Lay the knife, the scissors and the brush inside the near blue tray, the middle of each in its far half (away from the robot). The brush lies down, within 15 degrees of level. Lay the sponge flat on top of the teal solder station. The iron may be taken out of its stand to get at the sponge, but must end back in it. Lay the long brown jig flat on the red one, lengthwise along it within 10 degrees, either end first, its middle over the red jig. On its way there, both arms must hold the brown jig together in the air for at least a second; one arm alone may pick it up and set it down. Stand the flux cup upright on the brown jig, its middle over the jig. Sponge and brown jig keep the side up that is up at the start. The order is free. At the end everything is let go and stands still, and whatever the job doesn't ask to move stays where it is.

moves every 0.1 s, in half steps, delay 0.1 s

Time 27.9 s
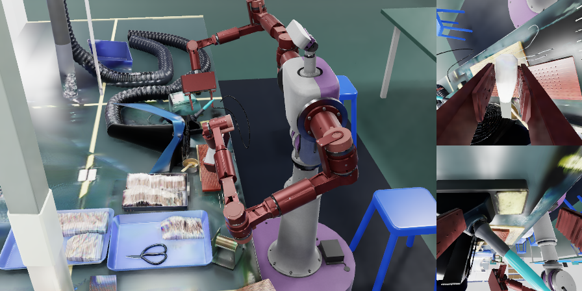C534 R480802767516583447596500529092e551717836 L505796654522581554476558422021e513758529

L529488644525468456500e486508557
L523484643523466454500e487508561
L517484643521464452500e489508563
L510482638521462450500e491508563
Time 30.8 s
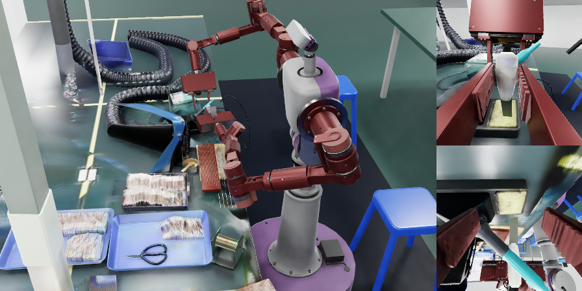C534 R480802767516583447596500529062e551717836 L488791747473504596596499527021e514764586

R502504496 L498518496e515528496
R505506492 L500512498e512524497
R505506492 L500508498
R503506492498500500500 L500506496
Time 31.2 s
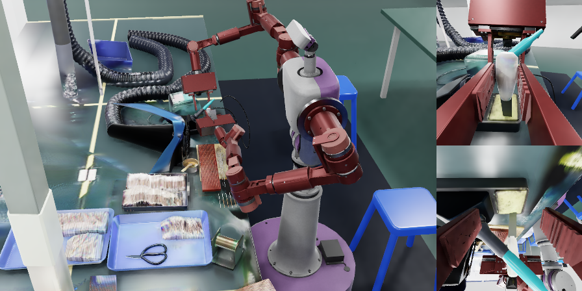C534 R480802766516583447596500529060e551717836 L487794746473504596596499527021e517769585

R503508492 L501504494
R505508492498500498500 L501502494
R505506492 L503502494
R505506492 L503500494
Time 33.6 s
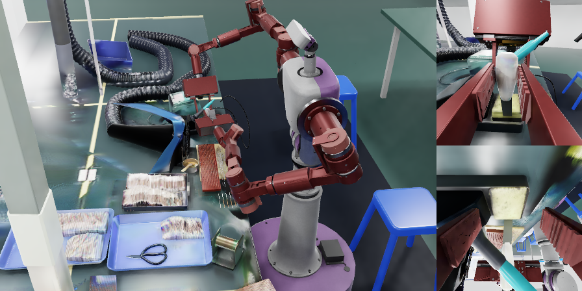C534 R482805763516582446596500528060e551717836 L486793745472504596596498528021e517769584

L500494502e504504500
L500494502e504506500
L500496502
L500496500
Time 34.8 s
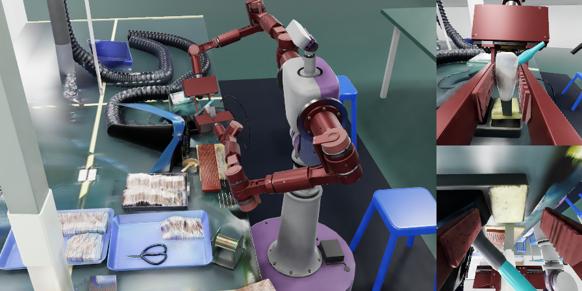C534 R482805763516582446596500528060e551717836 L486791747473504596596499527021e516768585

L500496502
L500496502
L500496502
hold
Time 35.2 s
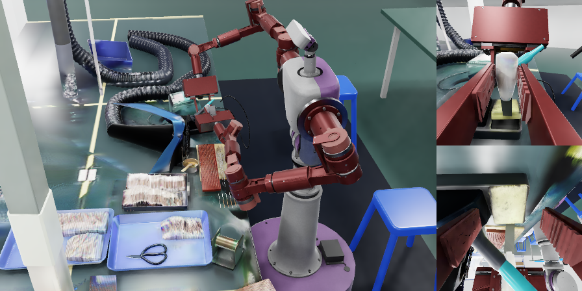C534 R482805763516582446596500528060e551717836 L486790747473504596596499527021e516767586

Le504508498
Le504508498
hold
hold
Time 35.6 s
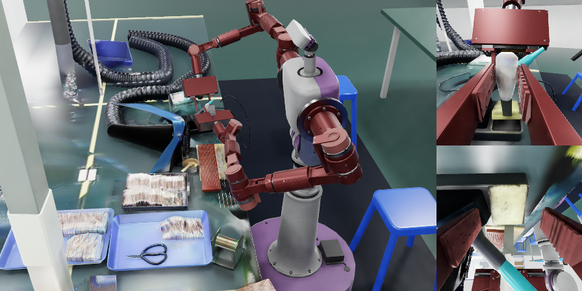C534 R482805763516582446596500528060e551717836 L486789747473504596596499528021e516767586

hold
hold
R501508494
R503514488
R503518486498500500500
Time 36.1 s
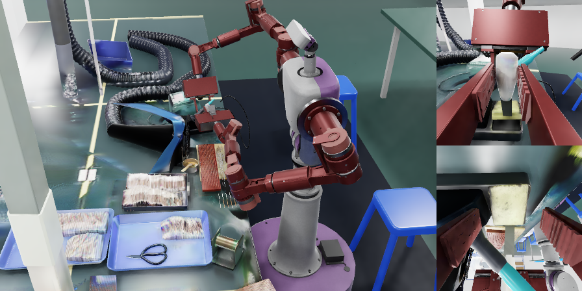C534 R482806762516582446596500529060e550717836 L486789747473504596596499527021e516767586

R503518486
R503518488
R501516488
R503516488
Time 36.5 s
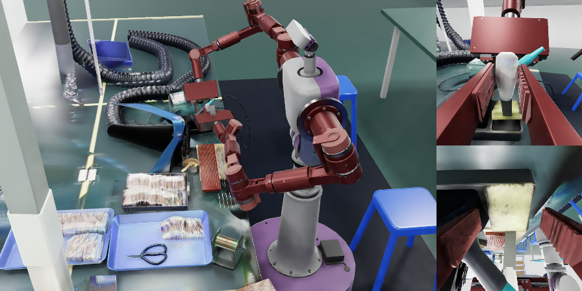C534 R483810760516582445596500528060e549718836 L486789747473504596596499527021e516768586

R505518487 Le506510499
R503518488 Le506510499
R503518488
R503514492
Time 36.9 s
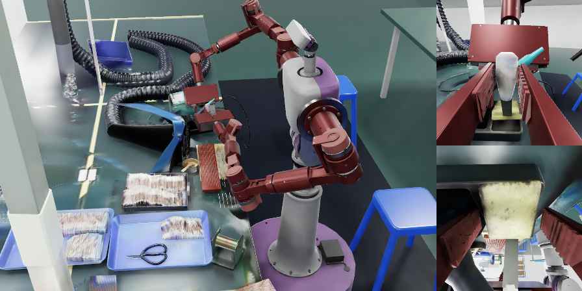C534 R483814757516582445596500528060e547718835 L486789747473504596596499527021e517769586

R502508496
R500502498500500500485
R500500498500500500485
hold
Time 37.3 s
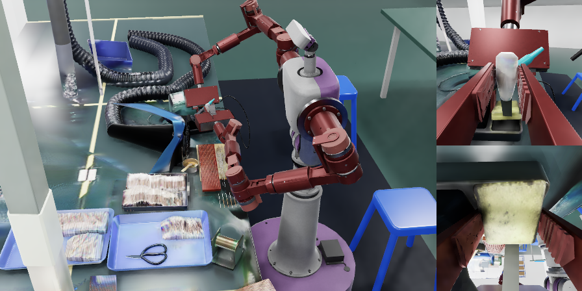C534 R484815756516582445596500528046e547719835 L486789747473504596596499527021e516768585

hold
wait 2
R500492504 L499490490
R497482506 L496478477
R497476508 L495468467
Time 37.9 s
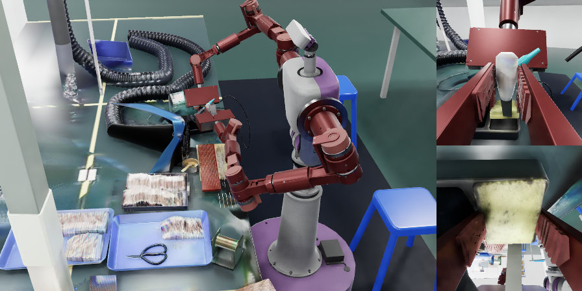C534 R484814756517582445596500529045e547718835 L487788746473504596596498527021e515767584

R497472510 L492464461
R528460519 L492450447
R559450528 L491436437
R555444554514500503500 L488428426
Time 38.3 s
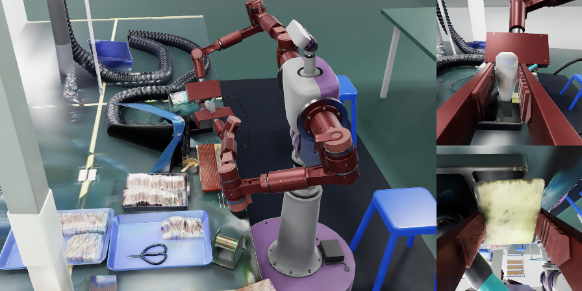C534 R488806759517581445596500529045e554717837 L486778737473504596596498527021e508757574

R544440575527500507500 L488424420
R523436583531500509500 L486420420
R507438589533500512500 L488420422
R502466553519500506500 L491454453
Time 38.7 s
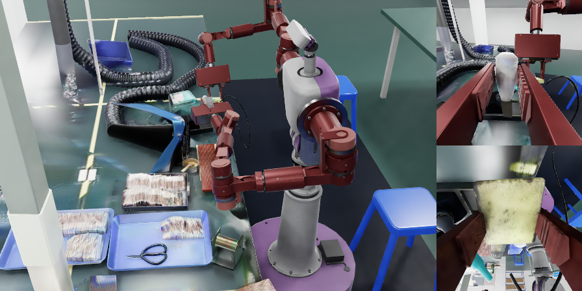C534 R496794775513591462596498529045e569717839 L484763720473504596596498527021e502742559

R499490512 L495488487e497474492
Le498486504
hold
hold
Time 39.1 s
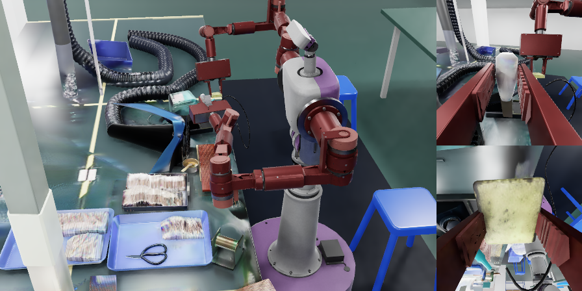C534 R496791779511594466596499529045e571717839 L482759716472504596596498528021e501735554

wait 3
R479502510502500502500e484498498
R428506537510500503500e444492496
R375508561519500506500e399486487
R346506570525500507500e374482477
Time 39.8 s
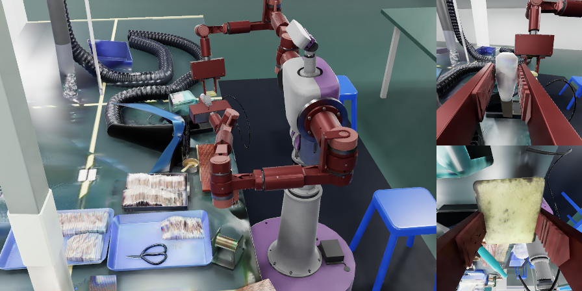C534 R486792785510595472596498528045e563716838 L482759716472504596596499528021e501735554

R342496566527500507500e371478466
R366492548523500507500e391480462
R417492527516500504500e431486473
R469496505e473494489
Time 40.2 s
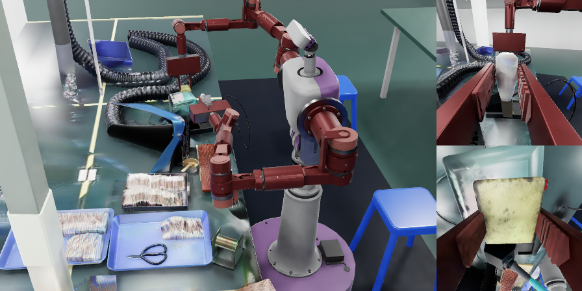C534 R456791797505599489596498528045e540712832 L482759716472504596596499528021e501735554

R494500501
hold
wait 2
R500512498
R500524498504498500500
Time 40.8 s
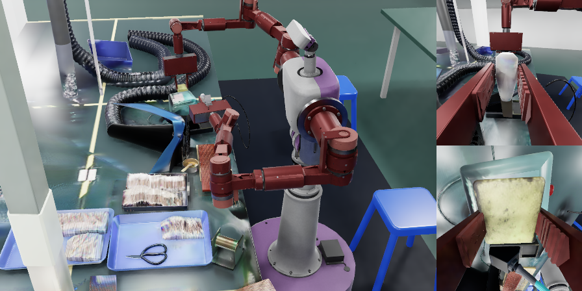C534 R453791798505599491596498528045e537712831 L482759716472504596596498528021e501735554

R502528498506498503500
R502528498
R500528496504500500500 Le497480506
R500520498 Le497476506
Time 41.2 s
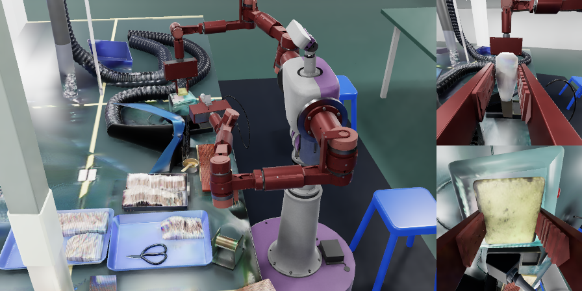C534 R454797797503600494596499529045e537713831 L482759716472504596596498528021e501735554

R502512500
R500508500
R500504500502500500520
R500500500502500500520
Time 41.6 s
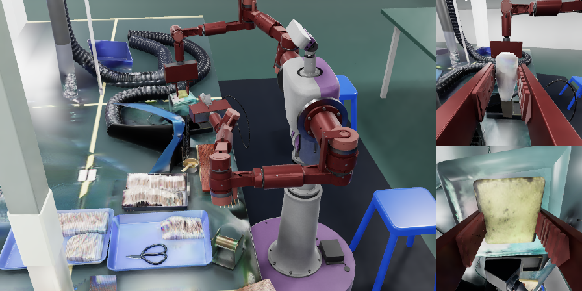C534 R454800798504600495596498529060e537713831 L482759716472504596596499528021e501732555

R500500500500500500505
hold
hold
hold
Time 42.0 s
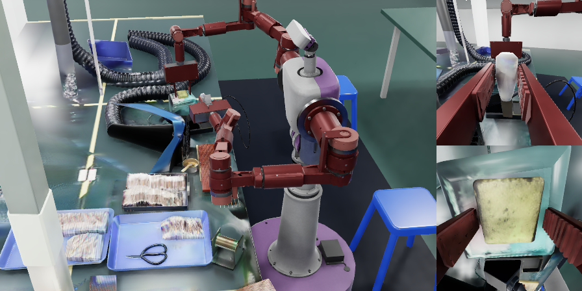C534 R454800798504600496596498529065e537713831 L482759716472504596596498528021e501731555

R509458489498500500527 L494476483491508509500
R518418478496502500527 L485452466480518516500
R535418457490504501506 L480440462476520518500e506380460
R550432443488506499500 L478440459476518518500e512396463
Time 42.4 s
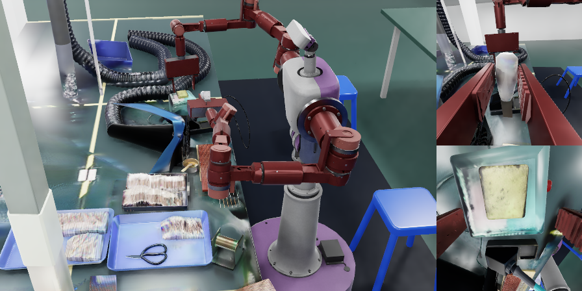C534 R457790794504600493596498528092e539711831 L482753712481512597598507518021e501720551

R555436437488506499500 L478438457476520520500
R555434437488506499500 L480438460476520518500
R557434438488506499500 L480438460478518518500
R557436438486506499500 L480438460478518518500
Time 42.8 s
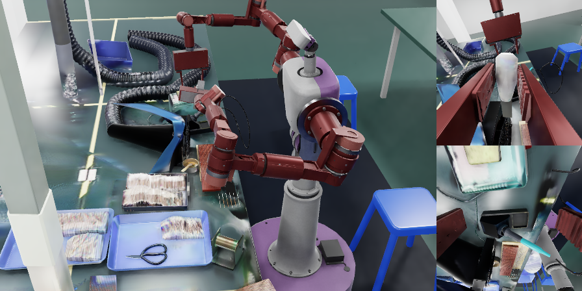C534 R469775780505599484597499523092e545710834 L478741703493528596598522500021e504704544

R555436437486506499500 L480440460476520516500e507482491
R555436437488506499500 L480440460476520516500e504484502
R555434435488504499500 L482442460476520518500
R557436436488504499500 L482440460476520518500
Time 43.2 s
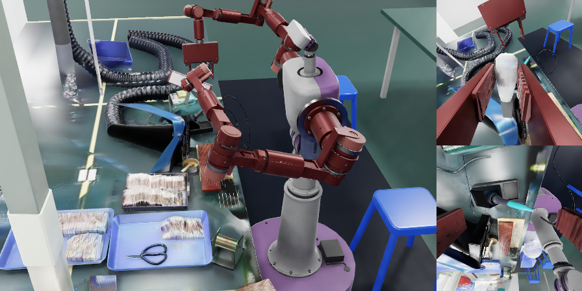C534 R483760764505596473598499518092e550710835 L472726693503547588592534479021e505698542

R530464465492502501500 L490464479489510509500
R505490492 L498490498
hold
hold
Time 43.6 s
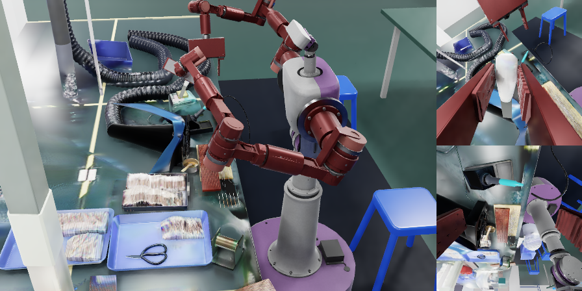C534 R487755759505595469599500517092e552710835 L471720690505551586589537473021e506694544

hold
L493510493498500504500e500502498
L477538473491502513500e499506492
L455574447481506524500e498514482
L436606419475510531500e499522474
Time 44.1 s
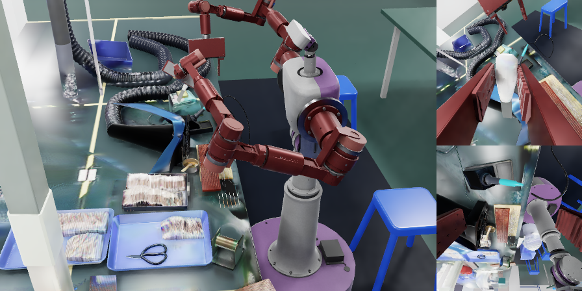C534 R487755759505595469599500517092e552710835 L468727687503556583585541469021e506696543

L425634391466516539500e500528466
L418652363459520542500e500534460
L420664341454524539500e503538456
L426668321448528537500e505540454
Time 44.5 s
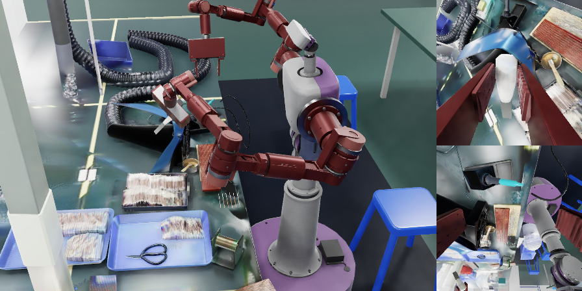C534 R487755759505595469599500517092e552710835 L451756661493576565565553445021e506702536

L436664308444532534500e507542454
L451656302443534526500e509542455
L466642305444534518500e508540459
L477622315448534513500e510536461
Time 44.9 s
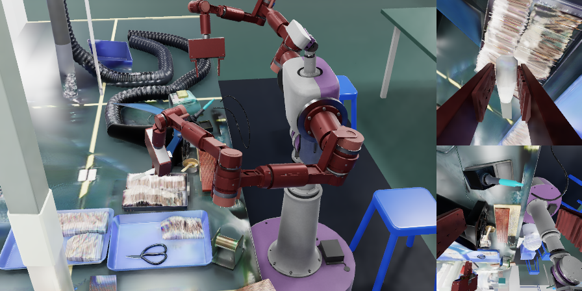C534 R487755759505595469599500517092e552710835 L439791620485594530535534413021e507710526

L489598334455532507500e512532463
L498576363462528502500e511526471
L503554400472520501500e508520481
L502530442484510500500e505512487
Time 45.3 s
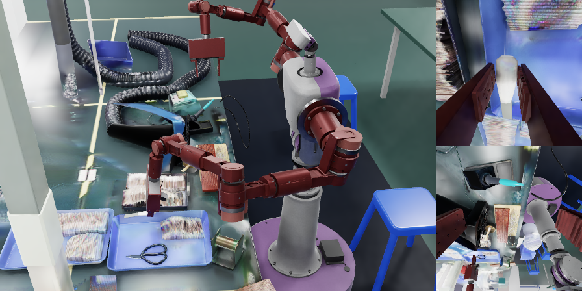C534 R487755759505595469599500517092e552710835 L437811587484599503512504401021e509716520

L500510480494504499500e502504496
L500502496
hold
hold
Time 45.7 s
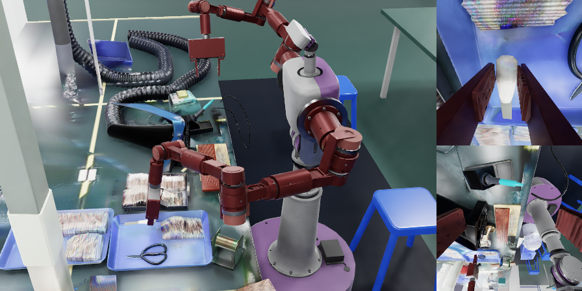C534 R487755759505595469599500517092e552710835 L437813581484599498509499400021e510718518

hold
L500512500
L498524500
L500528500
L500528500
L500528500
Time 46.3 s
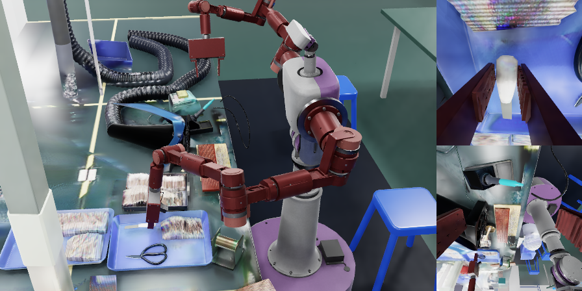C534 R487755759505595469599500517092e552710835 L437818581484599498508499400021e510720518

L502520500
L502512500
L500508500
L500504500502500500514
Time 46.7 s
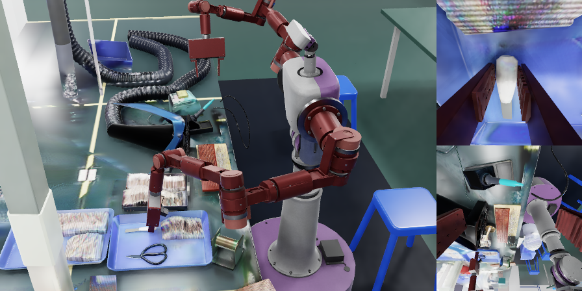C534 R487755759505595469599500517092e552710835 L437822581485599498508499400021e509722519

L500500500502500500511
hold
hold
hold
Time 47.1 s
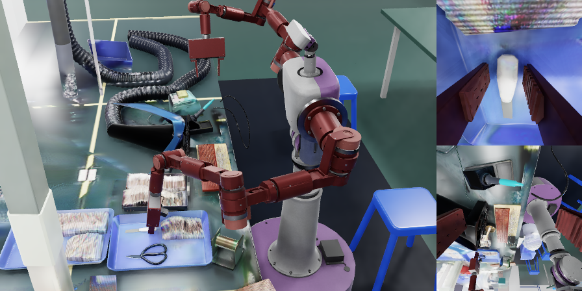C534 R487755759505595469599500517092e552710835 L437822581484599499508500400033e509721519

hold
L505462513500496500500
L510422523502490498500
L517418550508480499500
L525432571510470499500
L530438578510468499500
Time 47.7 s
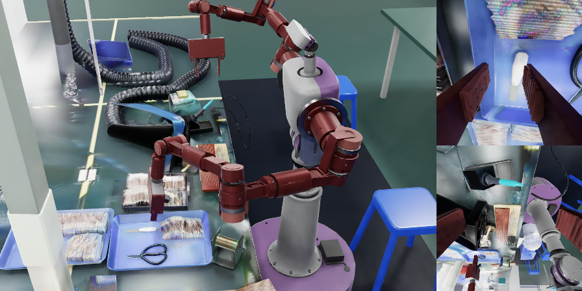C534 R487755759505595469599500517092e552710835 L440809588486599500522503402033e509716520

L530436578510468501500
L530436578510470499500
L528438577512470499500
L515464544506484501500
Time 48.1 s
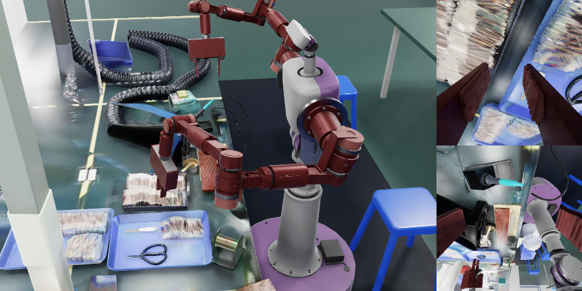C534 R487755759505595469599500517092e552710835 L447796605485599505546511412033e508709526

L503492510
L500500500
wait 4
L502500504500498500500e500500502
L504502517502494500500e497500510
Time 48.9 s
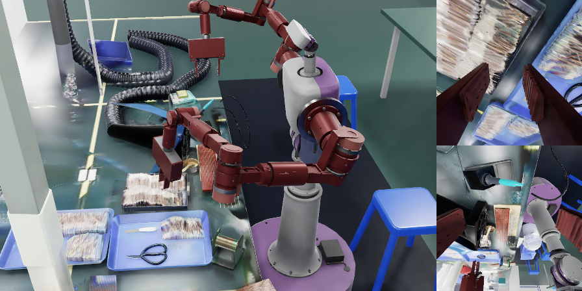C534 R487755759505595469599500517092e552710835 L448792610485599506549513414033e507707529

L507506531504488500500e494500517
L509508545504482500500e491500527
L514510558506476501500e488500535
L519512566508474501500e488502539
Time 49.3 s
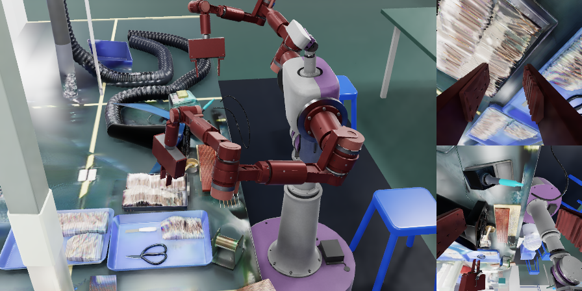C534 R487755759505595469599500517092e552710835 L450793618483598507561516423033e505707534

L522514573508474501500e489502543
L528514577510472501500e489502547
L532514578510470499500e491502547
L532516576510472499500e491502549
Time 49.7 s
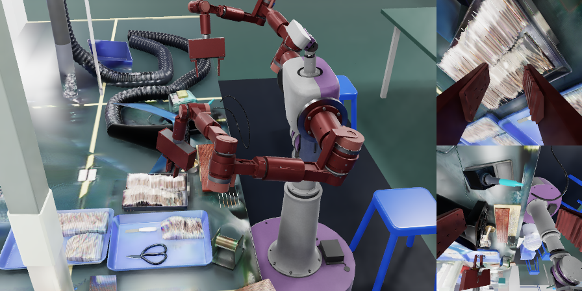C534 R487755759505595469599500517092e552710835 L455796632481598510575521438033e503707542

L534516576510474499500e493502548
L533514566510474497500e496504542
L534512558508478497500e496504538
L527510547506482499500e497502532
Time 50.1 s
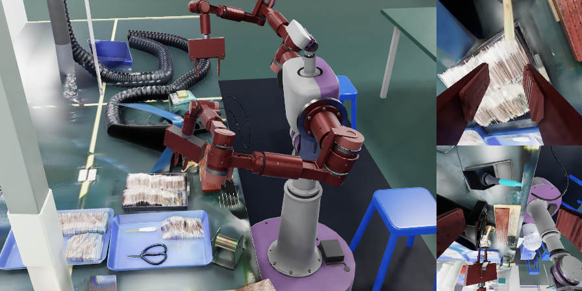C534 R487755759505595469599500517092e552710835 L462800649480597514588524459033e502708552

L520508536506488499500e498502522
L514504520504494498500e499500512
L505502507e500500504
hold
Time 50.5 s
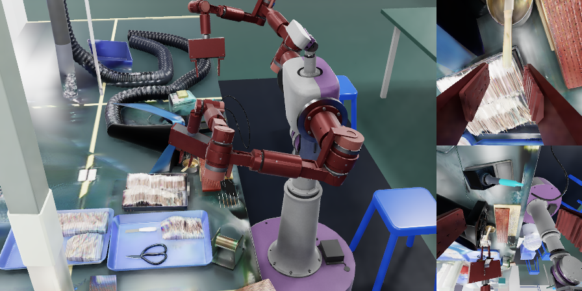C534 R487755759505595469599500517092e552710835 L465801654480597516590524465033e502708555

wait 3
L500510504
L497520508500498500500
L497522508
L497522508500496500500
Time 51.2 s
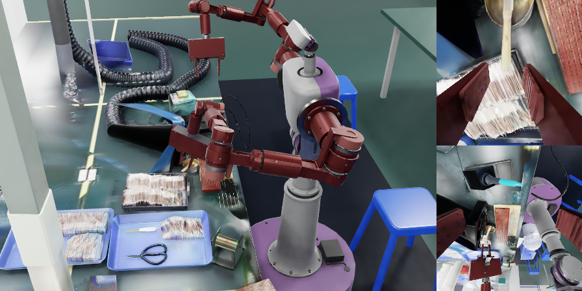C534 R487755759505595469599500517092e552710835 L465803655480597516591524465033e501709557

L497522506
L497522506
L497524506
L497524506
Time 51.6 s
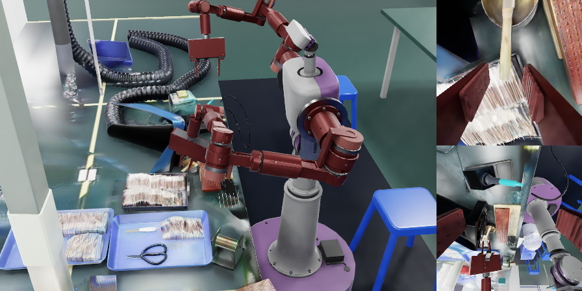C534 R487755759505595469599500517092e552710835 L465808656480597515591524467033e501712559

L496524504
L496524504
L498516502
L498508502
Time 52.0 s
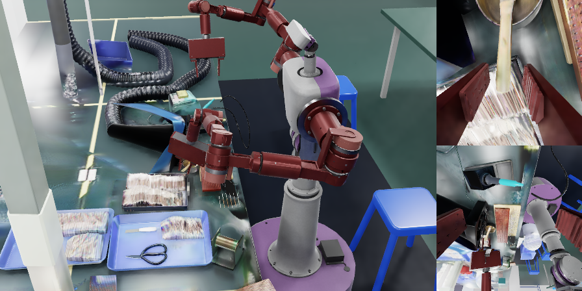C534 R487755759505595469599500517092e552710835 L464813657480597515591524467033e501714561

L498504502498498500495
L500502500498498500495
L500500500500500500491
L500500500500500500491
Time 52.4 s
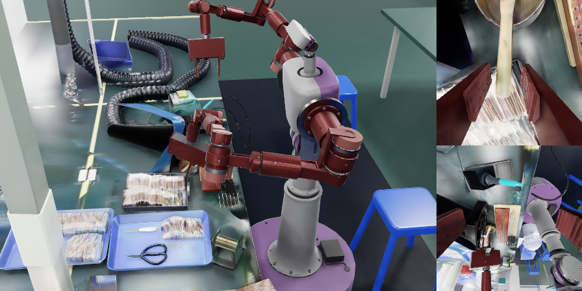C534 R487755759505595469599500517092e552710835 L463814657480597515591524467024e501715562

L500500500500500500491
L500500500500500500491
L500500500500500500491
L500500500500500500493
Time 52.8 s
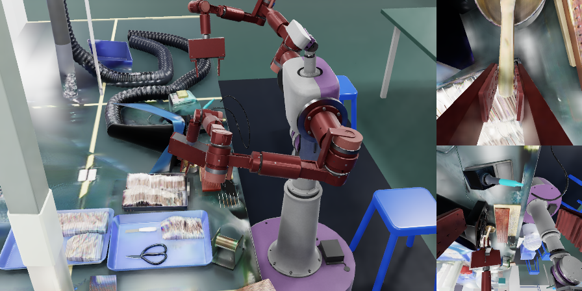C534 R487755759505595469599500517092e552710835 L463814657480597515591524467015e501715562

L500500500500500500494
L500500500500500500495
L500500500500500500495
L499458492502496500506
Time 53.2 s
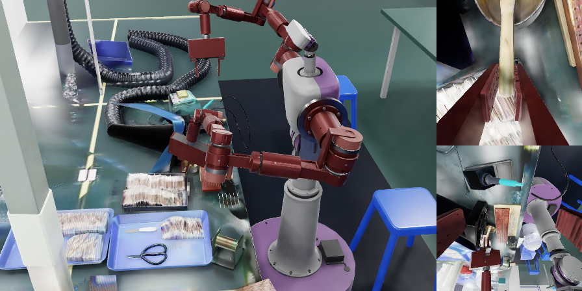C534 R487755759505595469599500517092e552710835 L463814657480597515591524467013e501714561

L496418483502492500500
L485418456506480501500
L481434430508470501500
L478438421508468501500
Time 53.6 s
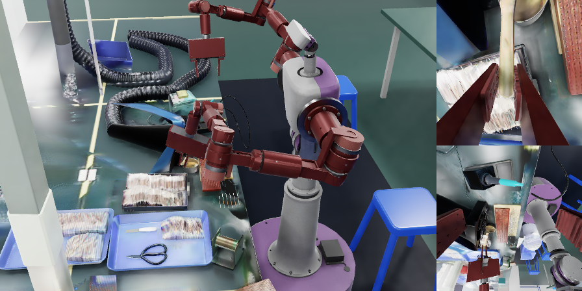C534 R487755759505595469599500517092e552710835 L462800651478596515594525478014e502708554

L476438421508466501500
L478438419508466501500
L478438423508468501500
L487464456504482500500
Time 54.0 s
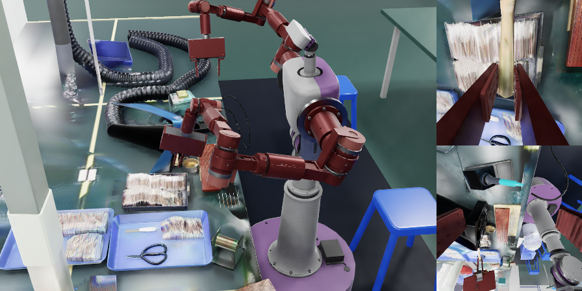C534 R487755759505595469599500517092e552710835 L457786632473595515596526508014e506701538

L495490489
hold
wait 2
L498502498502498500500e500506496
L495504493504492498500e499516488
